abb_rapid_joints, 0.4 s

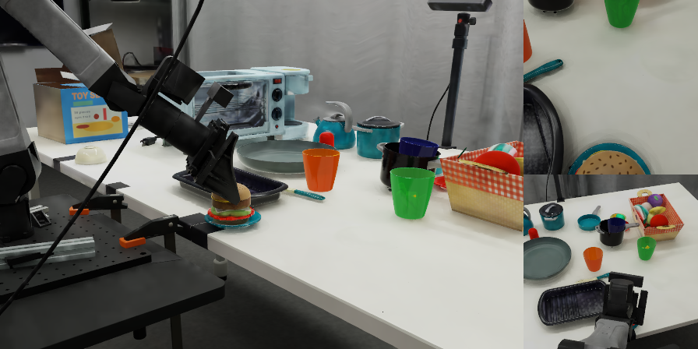R joints -26 79 32 12 3 1, 316 -160 56, 71 -39 -58, -48 -88 0, 73. Camera -220 -892 328, 62 74 -26, 77 -64 0
MoveAbsJ [-25.8,79.2,32.1,11.6,2.6,1.5], vmax, fine, tool0;
g_MoveTo 72.9;

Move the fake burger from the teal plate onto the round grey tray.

MoveAbsJ [-25.8,79.2,32.1,11.6,2.5,1.4], vmax, fine, tool0;
g_MoveTo 32.3;
